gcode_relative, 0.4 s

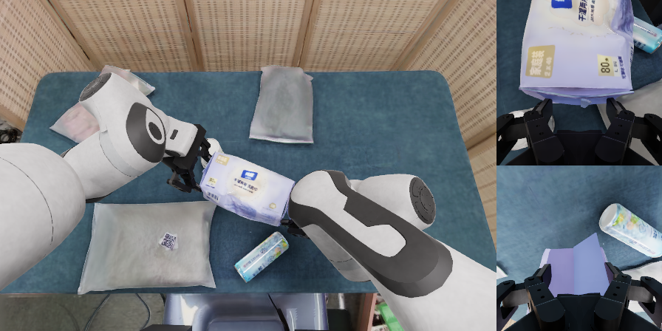R 392 -103 144, 14 45 -88, -95 31 0, 65. L 469 108 144, -15 -46 -88, -95 30 1, 65. Camera 230 3 851, 35 0 -94, 3 -100 1

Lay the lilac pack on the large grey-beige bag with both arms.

T1 G91 G1 X-18.4 Y91.0 Z0.7 A0.0 B0.0 C10.7 S65.0
T2 G91 G1 X-53.2 Y97.5 Z-0.1 A-0.2 B0.0 C10.4 S65.0
